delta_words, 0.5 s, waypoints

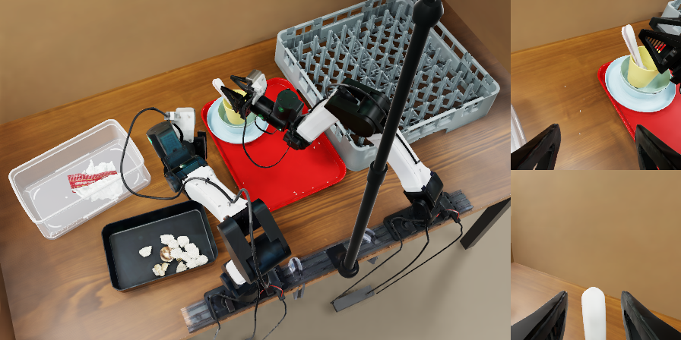R -75 1112 934, -81 -18 55, 57 -1 82, 39. L -171 1072 740, 1 51 86, 100 -1 -1, 59. Camera 1282, 0 86 51, 100 0 0

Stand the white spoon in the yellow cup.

R right 7 up 11 away 2 ccw 1 open 1 L right 0 open 1
